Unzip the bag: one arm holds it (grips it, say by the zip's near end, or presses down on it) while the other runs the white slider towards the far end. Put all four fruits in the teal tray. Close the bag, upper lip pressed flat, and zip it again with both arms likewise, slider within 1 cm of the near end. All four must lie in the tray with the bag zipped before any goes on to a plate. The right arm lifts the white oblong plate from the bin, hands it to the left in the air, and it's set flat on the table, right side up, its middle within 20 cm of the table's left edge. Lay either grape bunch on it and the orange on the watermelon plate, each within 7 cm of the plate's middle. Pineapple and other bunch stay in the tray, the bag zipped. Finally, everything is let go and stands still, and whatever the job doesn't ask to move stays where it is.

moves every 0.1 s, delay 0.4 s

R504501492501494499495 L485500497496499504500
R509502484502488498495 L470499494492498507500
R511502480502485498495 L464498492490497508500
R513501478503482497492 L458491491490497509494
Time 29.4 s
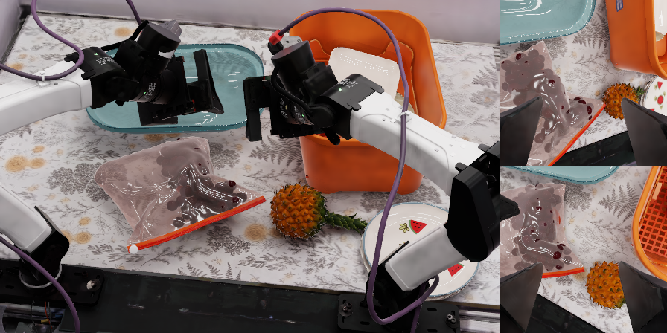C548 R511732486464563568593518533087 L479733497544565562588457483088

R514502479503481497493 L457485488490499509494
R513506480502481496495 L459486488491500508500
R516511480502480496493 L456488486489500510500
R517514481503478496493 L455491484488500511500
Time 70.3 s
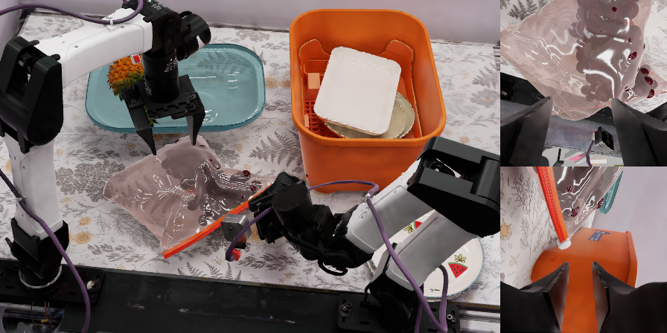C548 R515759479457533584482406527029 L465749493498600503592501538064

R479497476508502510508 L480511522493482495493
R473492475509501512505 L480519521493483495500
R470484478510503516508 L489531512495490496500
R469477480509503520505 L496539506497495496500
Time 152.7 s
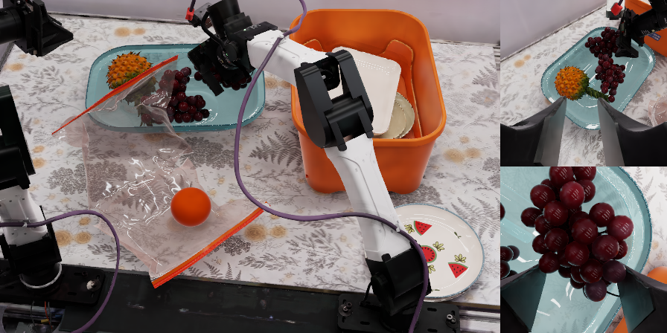C548 R491765556474571566579476556078 L420712531573520565567498426034

R500506497
R499504497
R500503498
R500502498
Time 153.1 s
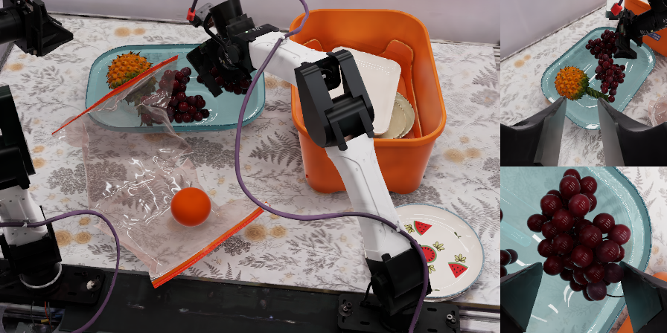C548 R491766557471569566578478558087 L420712531573520565567498426034

R500502498
R500502498
R500502498
R500502498
R500502498
R500502498
R500502498
R500502498
R500502498
R500502498
R500502499
R507479493
R513457489
R517436484
R519414482
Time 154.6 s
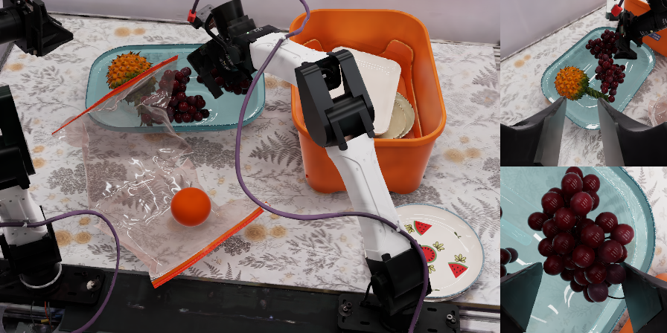C548 R491767557471570565578478558087 L420712531573520565567498426034

R515417490506500503500
R510419487506494501500
R507430480504488498500
R505444468500484495500
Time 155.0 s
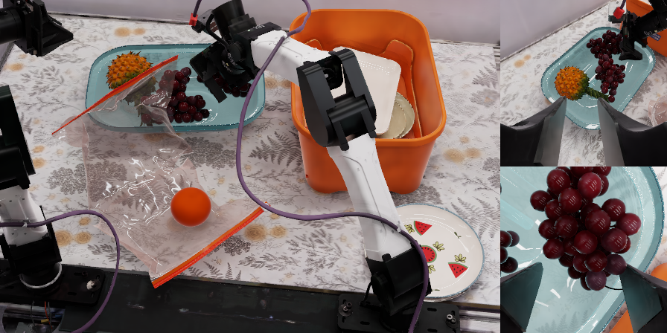C548 R494764551473576560577480560087 L420712531573520565567498426034

R503449459500481494500
R499450457501481495500
R497453454502481496500
R495461449500480495500
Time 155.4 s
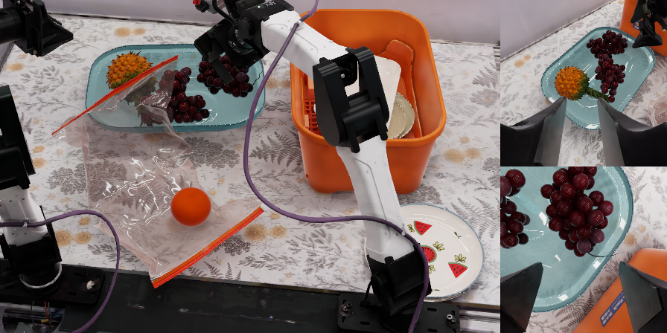C548 R497750546470577557573479565087 L420712531573520565567498426034

R496471453499482495500
R497474453499483495500
R499475452499484495500
R499474448499484495500
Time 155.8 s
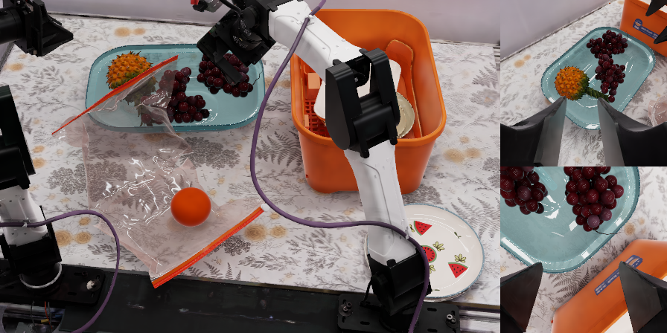C548 R497740534466579551560477576087 L420712531573520565567498426034

R498474461501487497500
R497477460501487497500
R497482458500486496500
R496487453499485495500
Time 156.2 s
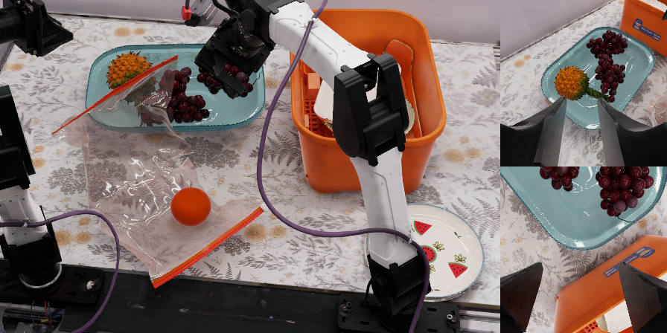C548 R496737522464584542547478585087 L420712531573520565567498426034

R491490449498482495500
R489493450498480495500
R492495460499483496500
R490502463498481495500
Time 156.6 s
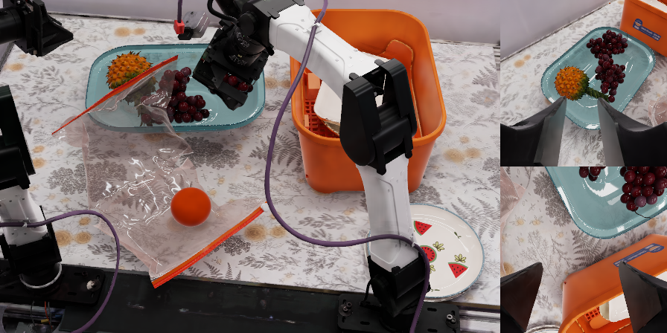C548 R495735511464586535536478591087 L420712531573520565567498426034

R488507464497479494500
R489503471498482495500
R486510470498481495500
R484518471497481494500
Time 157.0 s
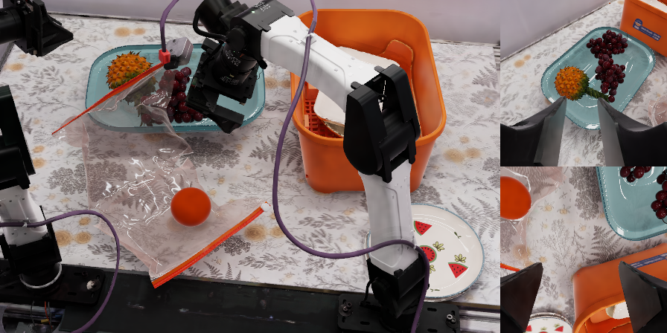C548 R491737498464590525519481596087 L420712531573520565567498426034

R485522474496482493500
R481526474495481493500
R482527475495481493500
R484525476496482494500
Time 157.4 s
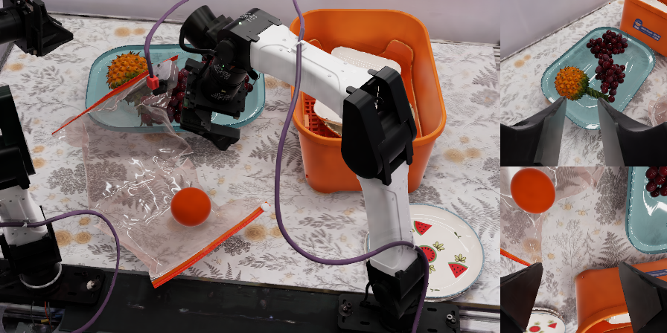C548 R486741489466593516499483599087 L420712531573520565567498426034

R489516481497486496500
R491513484497487496500
R491510487498489497500
R491510487498489497500
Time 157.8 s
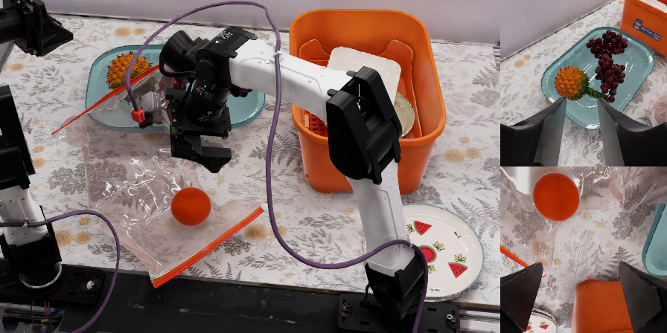C548 R481749483470595507484488598087 L420712531573520565567498426034

R490508486498490498500
R492504488498491499500
R493503490499492499500
R494503491499493499500
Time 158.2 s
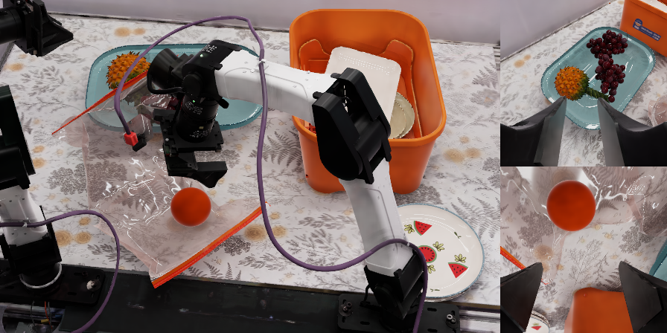C548 R479754480474597502475492596087 L420712531573520565567498426034

R493503491499493498500
R493503490498493499500
R494501492499494499500
R495496494499496500500
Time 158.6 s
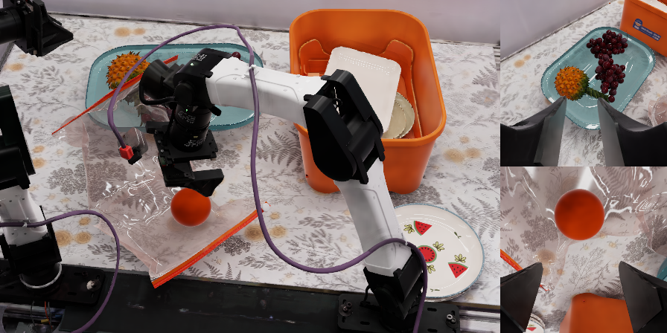C548 R477757477476597499468493595087 L420712531573520565567498426034

R496493496500497501500
R496493496500497501500
R496493497500497501500
R496492497500497501500
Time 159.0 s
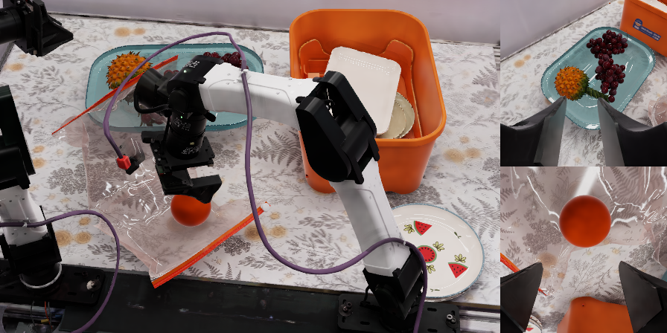C548 R476759476478598497465495594087 L420712531573520565567498426034

R496492497
R496493498
R498497499
hold
hold
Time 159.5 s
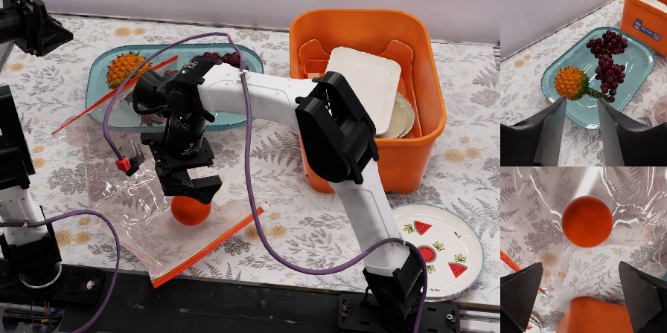C548 R476758475478597496464495593087 L420712531573520565567498426034

hold
hold
R496513505
R493528509
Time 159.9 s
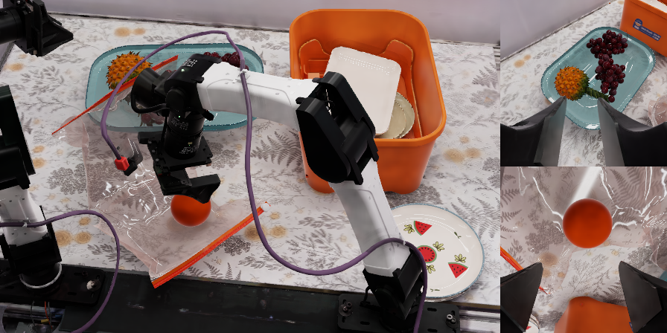C548 R475758475478597496463495593087 L420712531573520565567498426034

R492531509
R493538509
R496539507
R498532506
R499531504
R500528503
R501527502
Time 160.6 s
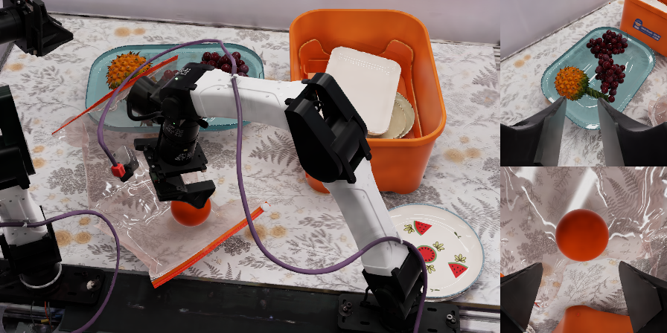C548 R473765477478597496462496592087 L420712531573520565567498426034

R501522502
R502521502
R503519502
R504520501
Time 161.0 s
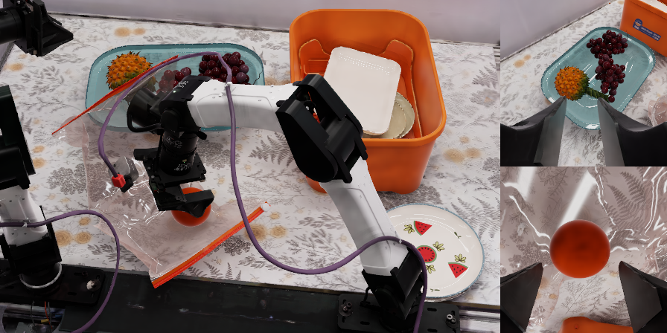C548 R472772477477597496462495592087 L420712531573520565567498426034

R504521500
R505521500
R505521500
R505518500
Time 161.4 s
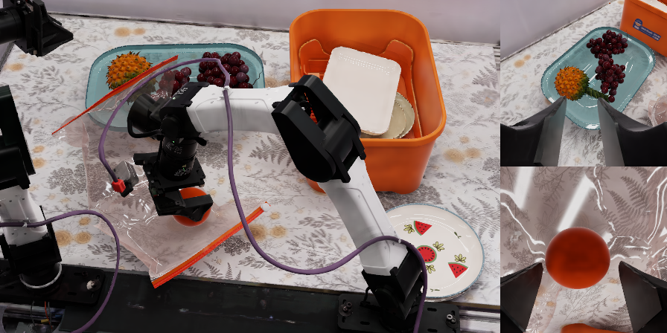C548 R471775477477597496462494592087 L420712531573520565567498426034

R504515500
R505512500
R506511500499501499460
R506511500499501499460
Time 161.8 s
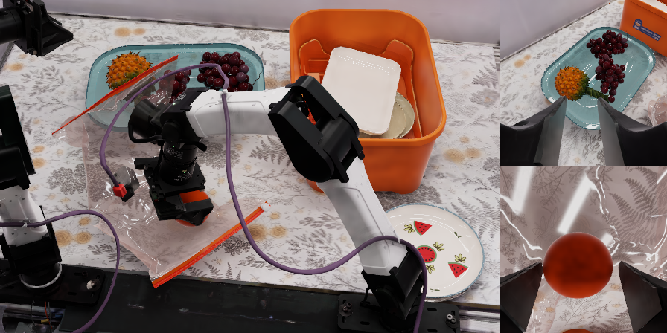C548 R471778478477597496462494592087 L420712531573520565567498426034

R506511499499501499460
R506510499499501499460
R506508499499501499460
R506508499499501498460
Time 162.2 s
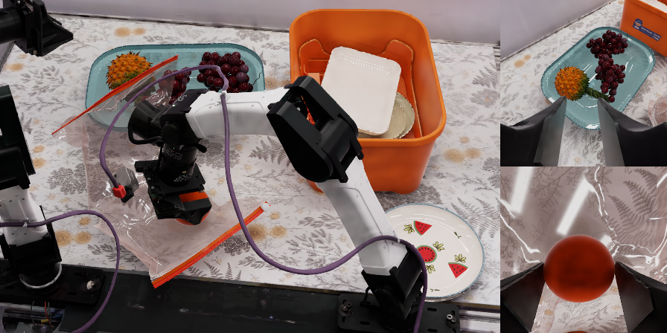C548 R471778478476597496462494592073 L420712531573520565567498426034

R506508499
R506508499
R506508499
R506508499
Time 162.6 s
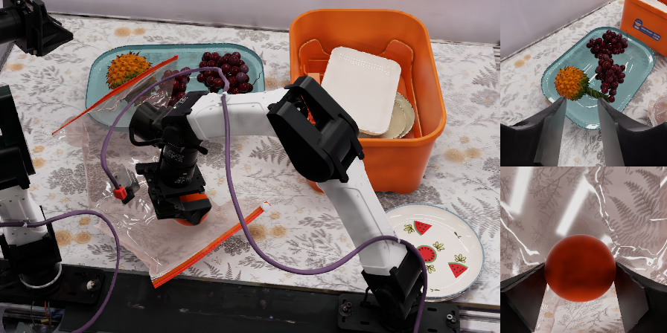C548 R471779478475597497462493592073 L420712531573520565567498426034

R506508499
R506508499
R506508499
R506508499
R506508499
R506508499
R506508499
R506507499
R506508499
R506493499
R506479499
R507468498499505500490
R507457497499509502490
R506449497500515507490
R504441498502521511490
R502438499503525514490
R505444497502527514490
R505451497501528513490
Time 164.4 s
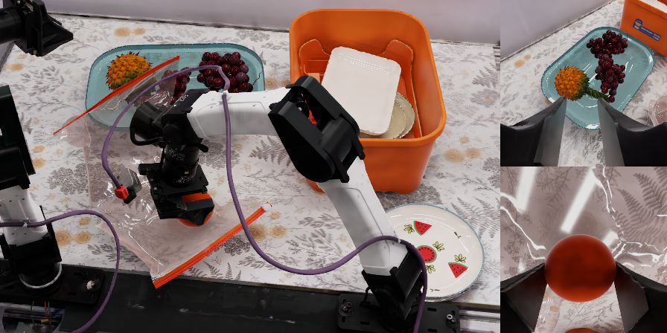C548 R474776476478598495465497594073 L420712531573520565567498426034

R505455498502528513490
R502464502503522511490
R500472505504515508490
R498479508504510506490
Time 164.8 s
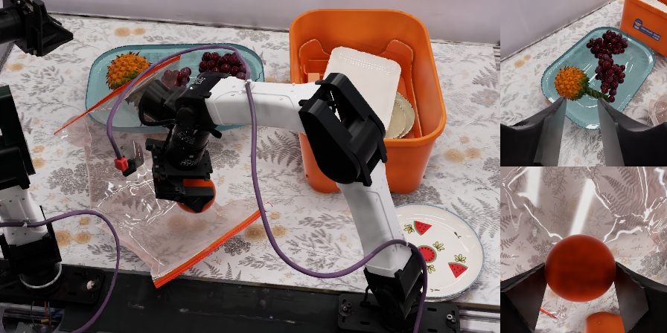C548 R475761473467594502489494599073 L420712531573520565567498426034

R498485508504507504490
R498485508504505504490
R498485509505504504490
R499485508505503503490
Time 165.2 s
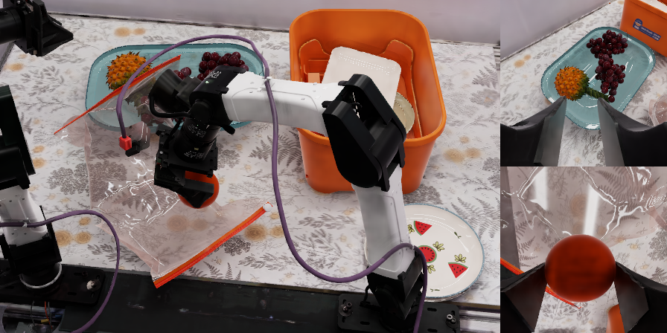C548 R476757472463593506501495600073 L420712531573520565567498426034

R499486507504503503490
R499490505503502502490
R498494503
R498497502
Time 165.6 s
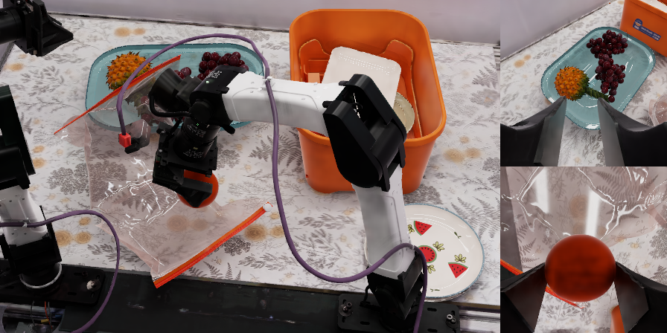C548 R476756473462592508504493600073 L420712531573520565567498426034

R498498501
R497498501
R497498501
R497498501
